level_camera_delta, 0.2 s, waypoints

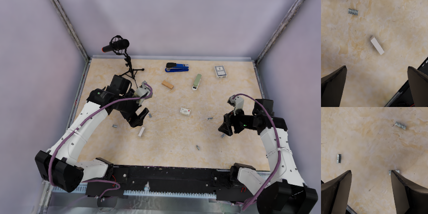R 294 776 302, -55 71 44, 78 25 57, 59. L -120 722 332, 49 85 21, 54 -10 -83, 89. Camera 913, -1 89 46, 100 1 0

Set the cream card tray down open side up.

R519539497492489472490 L503523488493525515500
